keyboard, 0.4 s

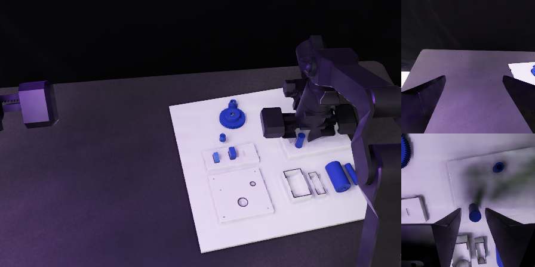R 208 688 541, -1 99 15, 100 0 6, 37. L -307 448 426, -10 62 78, 99 0 12, 86. Camera 735, -1 78 63, 100 1 0

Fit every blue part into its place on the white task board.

R> f3 x37
